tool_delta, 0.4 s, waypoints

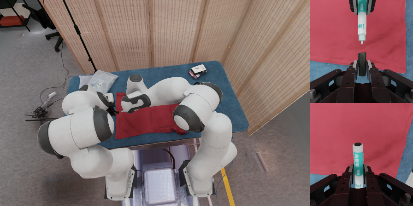R -177 1030 561, -20 98 -4, 23 0 -97, 17. L -293 1033 533, 29 95 7, 23 0 -97, 16. Camera 1167, -1 86 51, 100 1 0

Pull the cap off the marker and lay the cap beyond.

R421536530497500489483 L417458502484500548484
